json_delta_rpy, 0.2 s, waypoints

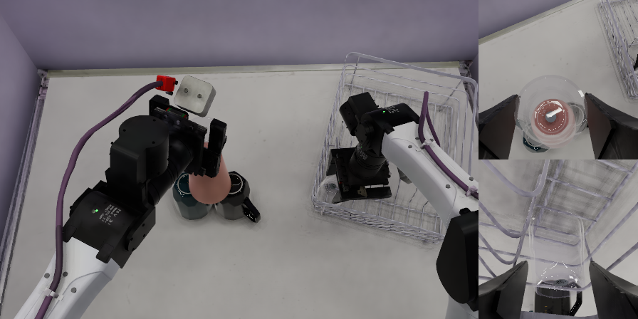R 381 -158 87, -1 0 -100, -100 -5 1, 62. L 386 106 326, 83 -43 -35, -46 -89 0, 64. Camera 34 55 929, 44 -1 -90, -3 -100 -1

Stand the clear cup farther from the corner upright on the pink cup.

{"right": {"position": {"x": -0.5, "y": -2.0, "z": -3.7}, "rotation": {"roll": 0.0, "pitch": 0.0, "yaw": 0.8}, "grip": 0.69}, "left": {"position": {"x": -1.0, "y": 1.0, "z": -6.3}, "rotation": {"roll": -0.1, "pitch": 0.3, "yaw": 0.0}, "grip": 0.26}}
